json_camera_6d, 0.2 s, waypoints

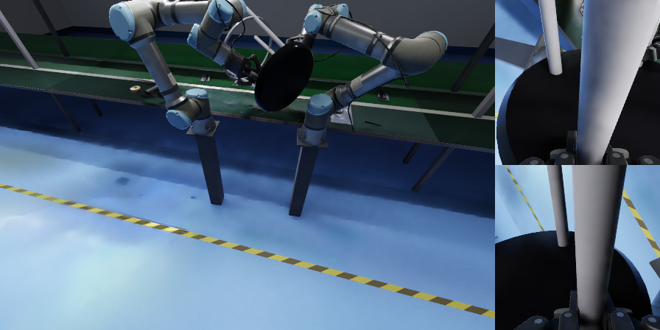R 222 -430 1031, -34 94 7, 63 17 75, 22. L 60 -364 921, 82 33 46, 51 -79 -34, 21. Camera 1481, -2 -72 -70
{"right": {"position": [0.222, -0.430, 1.031], "rotation": [-0.695, -0.303, 0.652, 0.634, 0.169, 0.754], "gripper": 0.022}, "left": {"position": [0.060, -0.364, 0.921], "rotation": [-0.252, -0.510, 0.822, 0.506, -0.794, -0.337], "gripper": 0.021}}

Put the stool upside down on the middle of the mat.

{"right": {"position": [0.225, -0.436, 1.039], "rotation": [-0.696, -0.328, 0.639, 0.621, 0.172, 0.765], "gripper": 0.005}, "left": {"position": [0.066, -0.371, 0.930], "rotation": [-0.257, -0.528, 0.809, 0.518, -0.782, -0.346], "gripper": 0.005}}
